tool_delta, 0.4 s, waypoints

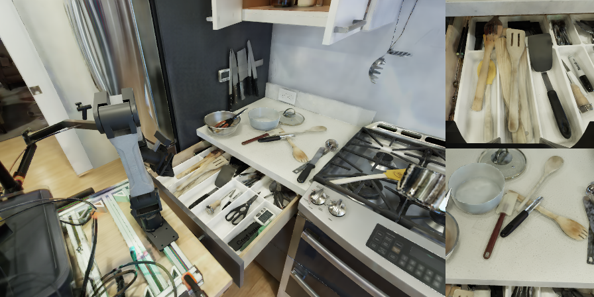R -250 626 714, 60 68 43, 61 -4 -79, 50. Camera 626, -2 58 82, 100 3 0

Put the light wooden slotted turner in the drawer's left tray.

R506496498501502503501
